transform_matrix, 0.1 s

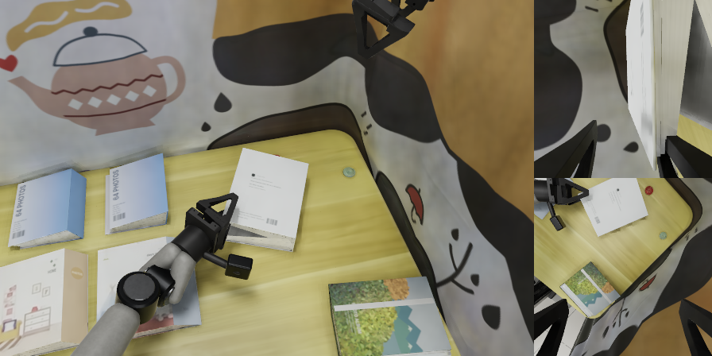R 479 -176 464, 17 17 -97, 70 -72 0, 89. L 528 27 87, 68 -72 -11, 3 18 -98, 45. Camera 31 66 791, 61 -13 -78, -21 -98 0
right matrix: 0.697 0.696 0.173 0.479 0.676 -0.718 0.166 -0.176 0.240 0.002 -0.971 0.464; gripper: 0.089
left matrix: -0.730 0.035 0.683 0.528 -0.667 0.184 -0.722 0.027 -0.151 -0.982 -0.111 0.087; gripper: 0.045

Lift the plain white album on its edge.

right matrix: 0.697 0.696 0.173 0.479 0.675 -0.719 0.166 -0.176 0.240 0.001 -0.971 0.464; gripper: 0.090
left matrix: -0.737 0.055 0.673 0.524 -0.652 0.201 -0.731 0.022 -0.176 -0.978 -0.113 0.085; gripper: 0.044
